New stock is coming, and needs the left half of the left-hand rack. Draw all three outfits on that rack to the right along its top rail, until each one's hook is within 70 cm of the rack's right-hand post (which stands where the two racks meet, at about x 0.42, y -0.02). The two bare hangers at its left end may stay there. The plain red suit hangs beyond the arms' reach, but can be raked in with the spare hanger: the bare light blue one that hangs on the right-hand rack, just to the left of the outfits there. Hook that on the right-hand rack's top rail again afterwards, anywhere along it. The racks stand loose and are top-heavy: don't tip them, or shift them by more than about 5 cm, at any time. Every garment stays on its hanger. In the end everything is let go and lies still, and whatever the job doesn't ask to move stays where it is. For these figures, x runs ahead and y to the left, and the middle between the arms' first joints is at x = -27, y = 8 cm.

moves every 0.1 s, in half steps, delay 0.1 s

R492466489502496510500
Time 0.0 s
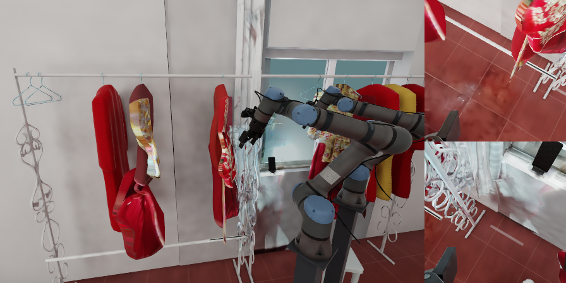C517 R669585607469588535574499567087 L544584493468588534574501567087

R479374455509482537500
R480242398520464572500
R492294414517472556500
R534240371523462569500
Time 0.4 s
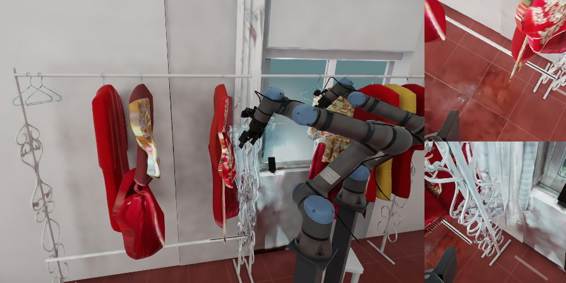C517 R667551593437570535560515579087 L544584493468588534574501567087

R607182314533448587500
R605218335529454578500
R667254319532456573500
R728274299539454576500
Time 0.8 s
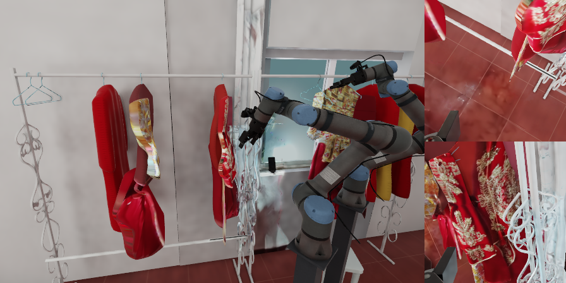C517 R683507567408531522529520594087 L544584493468588534574501567087

R705308326535462565500
R683386369527472548500
R632432414519482533500
R612444428515484528500
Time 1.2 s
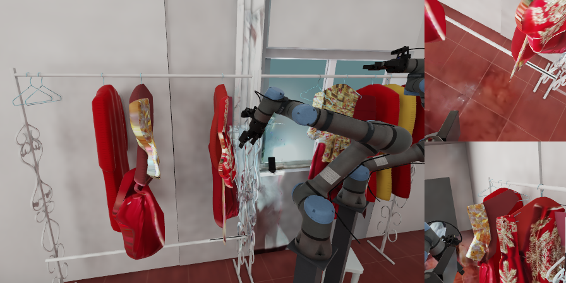C517 R723475536401488501501504600087 L544584493468588534574501567087

R528490485503496506500
hold
hold
hold
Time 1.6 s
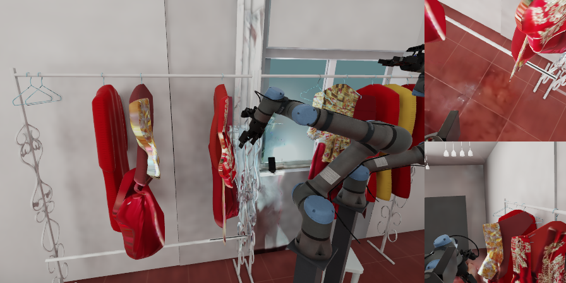C517 R726474534401486499499503600087 L544584493468588534574501567087

hold
L499500504
L499496518503502504500
L499492539505506507500
L504486562508510511500
L510482584510514512500
L520478604515516513500
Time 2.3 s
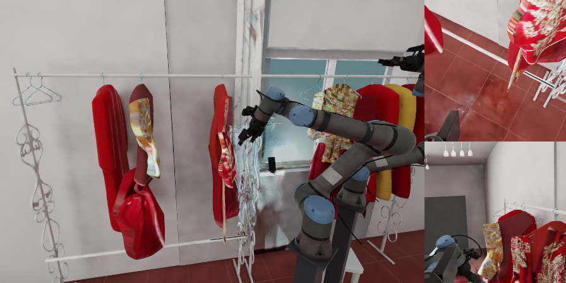C517 R726474534401486500499503600087 L545582503464584540577502563087

L534474622519520515500
L553468637523522516500
L575464646527526513500
L600460650531528510500
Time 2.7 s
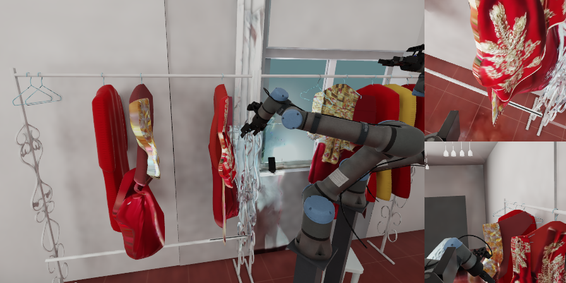C517 R726474534401486500499503600087 L553576527463574557585502553087

L627456651534532508500
L654454644538532505500
L678452631539536501500
L696452611538536497500
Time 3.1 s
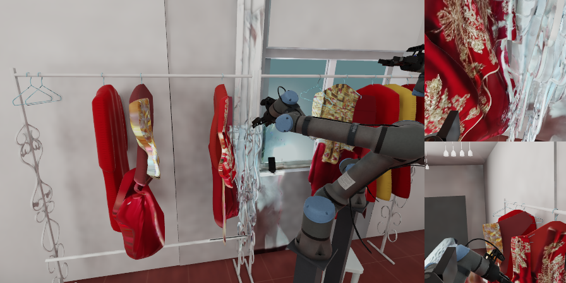C517 R726474534401486500499503600087 L580567554475556579594496534087

L710452588537540493500
L718452564537540489500
L717454540534540485500
L711458517532538484500
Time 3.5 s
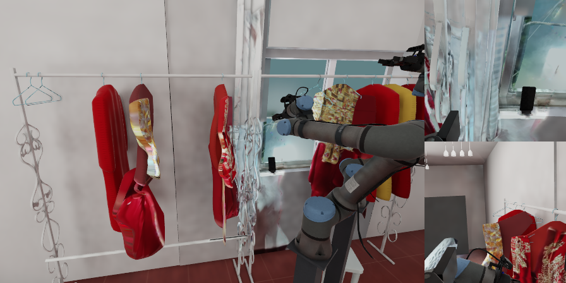C517 R726474534401486500499503600087 L619558567500536593599485506087

L697464497527536483500
L678468482523534483500
L652472475518530486500
L625478470514524487500
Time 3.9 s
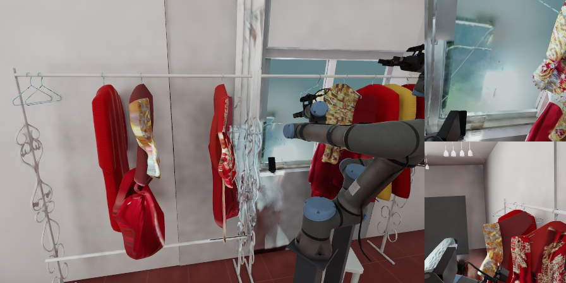C517 R726474534401486500499503600087 L653551565523520595595476482087

L591486474510518490500
L554492484507510493500
L523498494
L506500499
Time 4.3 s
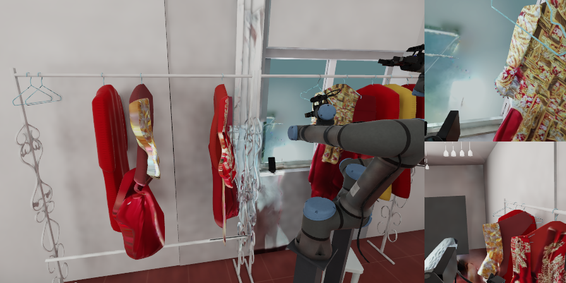C517 R726474534401486500499503600087 L665549561532514594592472473087

hold
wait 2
L502498508500500502500
L505490527505496507500
L514478554510492512500
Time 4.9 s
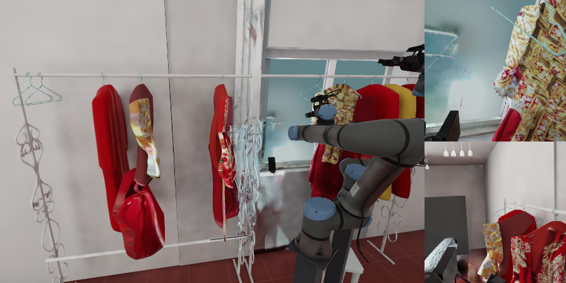C517 R726474534401486500499503600087 L666549563531513594593474473087

L528470580516488517500
L543468596520486519500
L560474602522484520500
L578484597522482518500
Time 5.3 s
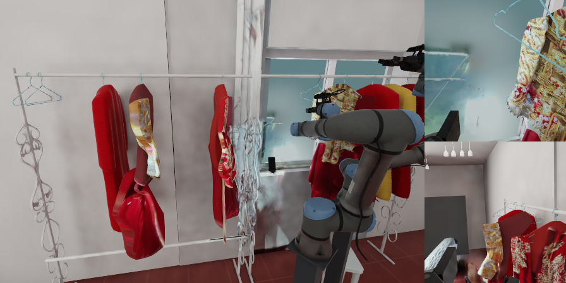C517 R726474534401486500499503600087 L672543579522505598597487479087

L590496587521482516500
L594508567519482513500
L589516550516484509500
L573520531511488506500
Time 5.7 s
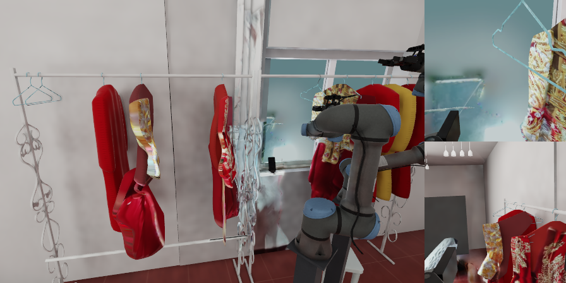C517 R726474534401486500499503600087 L689544593510494599599498490087

L548516517507492503500
L522508506
L506500501
hold
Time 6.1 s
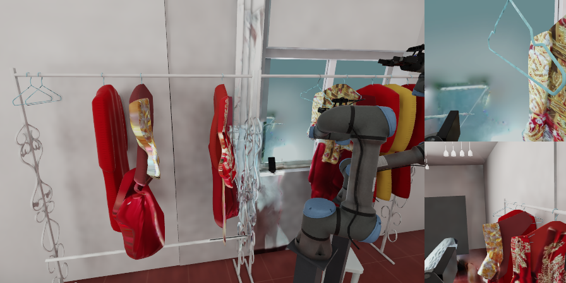C517 R726474534401486500499503600087 L695546595507492599600499493087

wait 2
L511498506502498502500
L521498512502494502500
L528500517504490501500
L528502517502488500500
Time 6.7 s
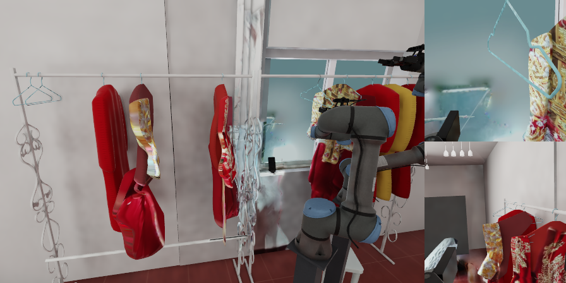C517 R726474534401486500499503600087 L698545597503490599600500497087

L521502512502492500500
L521502512502492500500
L521502512502492502500
L528502517502490502500
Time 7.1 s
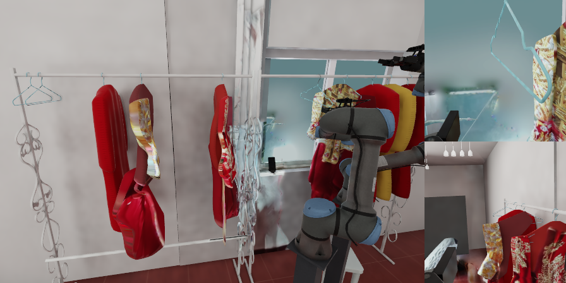C517 R726474534401486500499503600087 L702545599498488599600500502087

L527502515502490500500
L521502512502492500500
L516502517500492500500
L511500524500490500500
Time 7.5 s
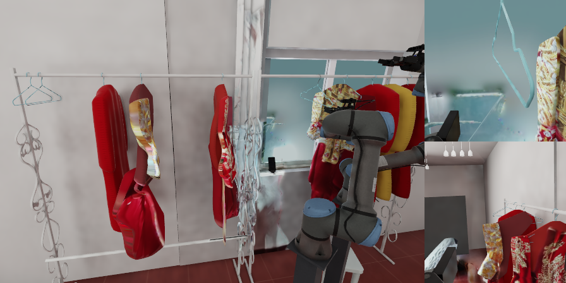C517 R726474534401486500499503600087 L706545602492487599600500508087

L514500530500488500500
L512500530500486500500
L512500530498488500500
L508500523498492500500
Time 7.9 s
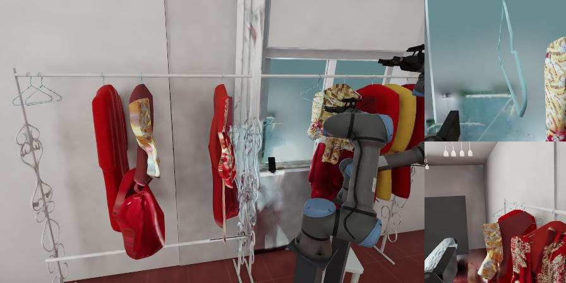C517 R726474534401486500499503600087 L708544607484487598599500516087

L504500522500496500465
L499500525500498500465
L496500533500500500466
L494500534500500500483
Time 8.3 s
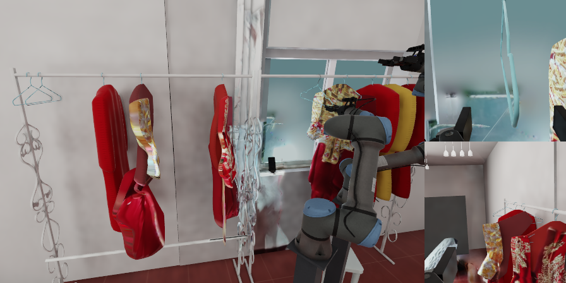C517 R726474534401486500499503600087 L708544611482487598598500518053

L496500533
L495500529
L495500527
L496500521
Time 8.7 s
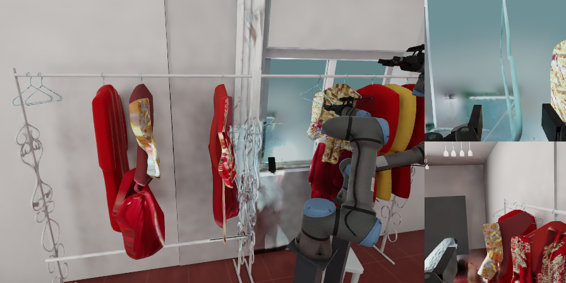C517 R726474534401486500499503600087 L708543617483487598598500518052

L499502515498500500460
L499502506498500500460
L498502502500500500460
L498500500500500500465
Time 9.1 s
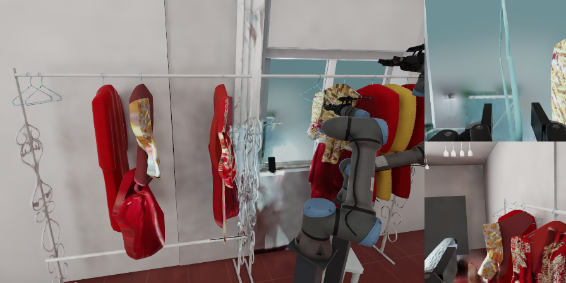C517 R726474534401486500499503600087 L708543618483487598598500517018

L498500500500500500481
L498504502498500500488
L498500500500500500495
L498500500500500500495
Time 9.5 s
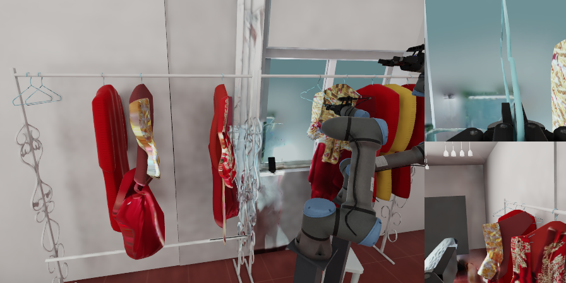C517 R726474534401486500499503600087 L707543618483487598598500517005

L500500500500500500495
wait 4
L500488500
L500476500
L501468494
L501466485
L504468481
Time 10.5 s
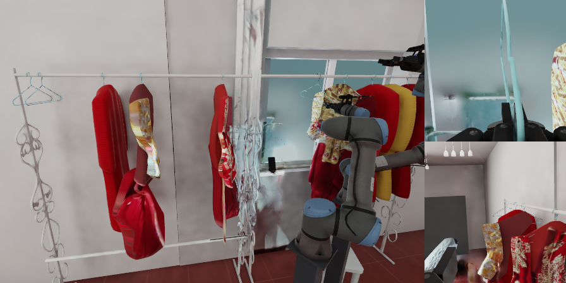C517 R726474534401486500499503600087 L707539618483488598598500517005

L504470481
L504482489
L501490494
hold
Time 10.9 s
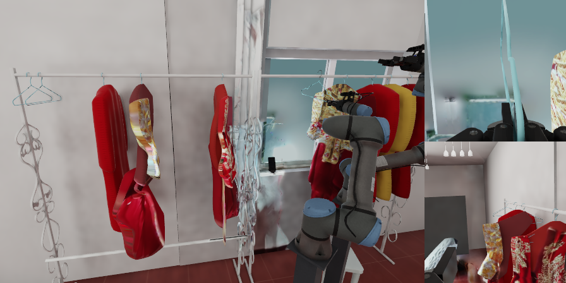C517 R726474534401486500499503600087 L708536615483488598598500517005

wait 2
L497498494
L486498482502498500495
L467498464506496497495
L446498443507496495495
L430498424509494492495
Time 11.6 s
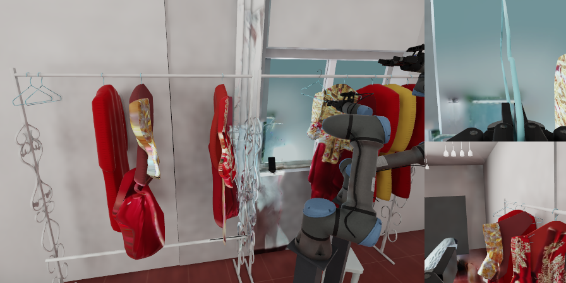C517 R726474534401486500499503600087 L703536610481485597598498519005

L415500406508494490495
L404506390510492490495
L395512376510494490495
L390520364512492490495
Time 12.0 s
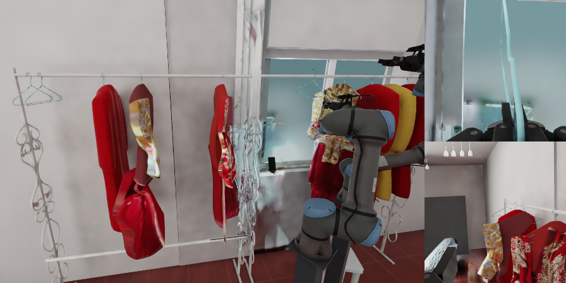C517 R726474534401486500499503600087 L686537590476481595597491523005

L387526355512492488495
L385534349512492488495
L389538346512492488495
L396542351512494490495
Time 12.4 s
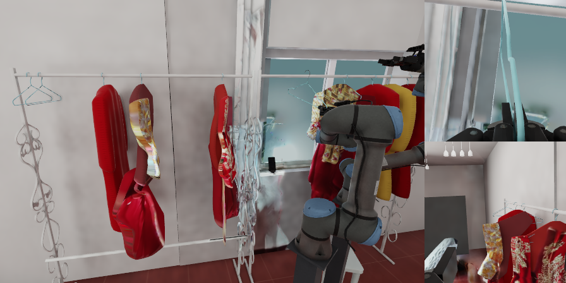C517 R726474534401486500499503600087 L666543563470476592595482526005

L406542361510494490495
L417542377509494492495
L433536397507494493495
L450530422505496495495
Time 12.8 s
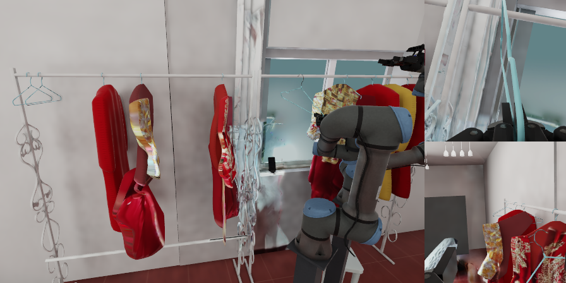C517 R726474534401486500499503600087 L650551539465473590593476529005

L470518451
L486508478
L495502495
hold
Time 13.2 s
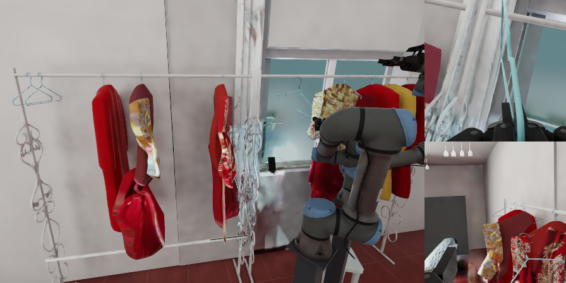C517 R726474534401486500499503600087 L646553533464472589592474529005

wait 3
L496498503
L489494506502498500495
L474488513504496501495
L459480518506492501495
L443472521507490503495
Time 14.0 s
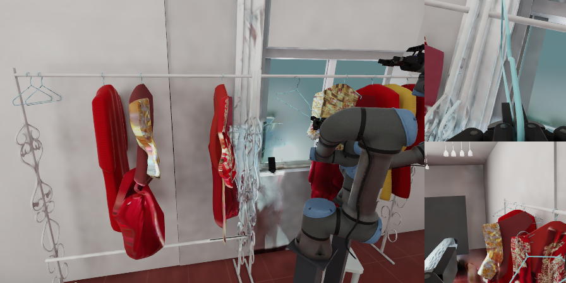C517 R726474534401486500499503600087 L642551535462470588592474531005

L429464522509488502495
L415460524509486504495
L403456523509484504495
L394452518509482506495
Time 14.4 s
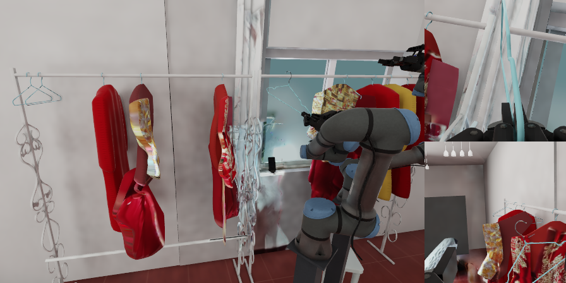C517 R726474534401486500499503600087 L627544539455465582589474537005

L384448510509480506495
L376446503510480508495
L369442495508478511495
L365442485509478513495
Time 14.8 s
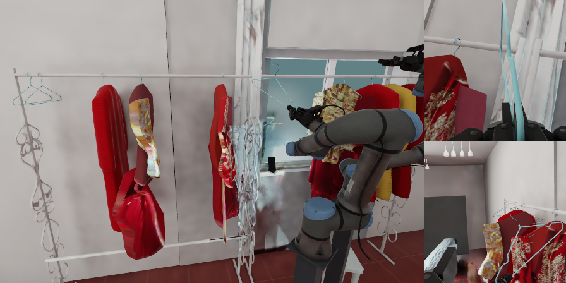C517 R726474534401486500499503600087 L605535540447457574585476547005

L365442475507476513495
L365444465505476513495
L369444454503474514495
L373446445501474516495
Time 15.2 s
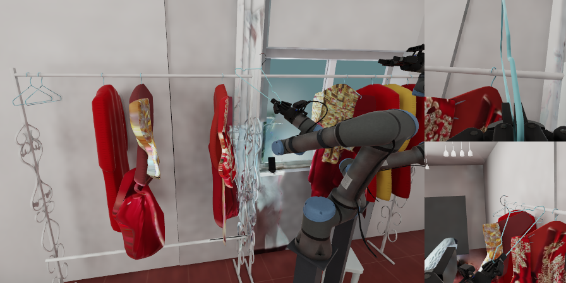C517 R726474534401486500499503600087 L580525534441450563578482559005

L380450438499474516495
L387454432497474515495
L396456426494474513495
L404460423492476514495
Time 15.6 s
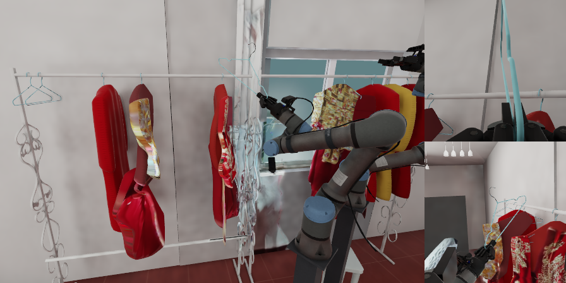C517 R726474534401486500499503600087 L558516522436445554569490572005

L414466421490476512495
L422470421490476510495
L432474423490476510495
L439478426489478508495
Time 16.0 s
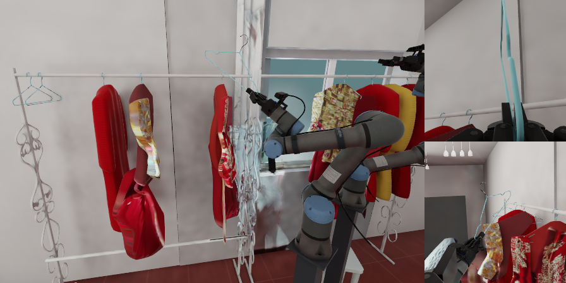C517 R726474534401486500499503600087 L543510508432444547557500582005

L448482429489480506495
L455484435489482504495
L462488440491484504495
L468492449490486502495
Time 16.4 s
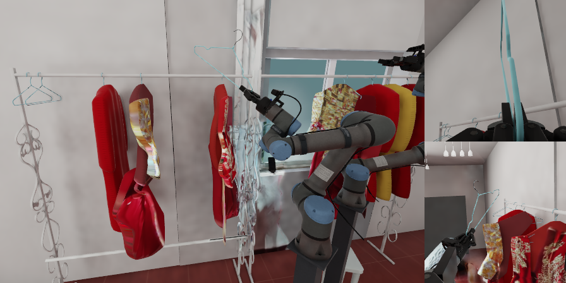C517 R726474534401486500499503600087 L534508495429445543547508588005

L475494456492486502495
L481496465492488502495
L487496474496492501495
L491496485
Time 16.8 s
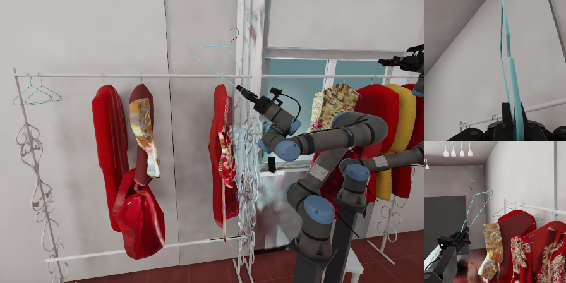C517 R726474534401486500499503600087 L530507488426446540540512591005

L497498494
hold
hold
hold
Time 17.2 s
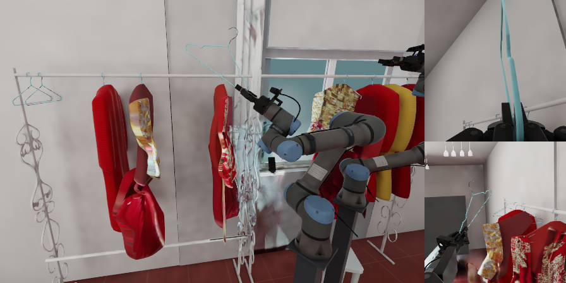C517 R726474534401486500499503600087 L530507488426446540540512591005

hold
L492496500
L468488494500498498495
L435476488499498494495
L397470481500496490495
L363466477501496485495
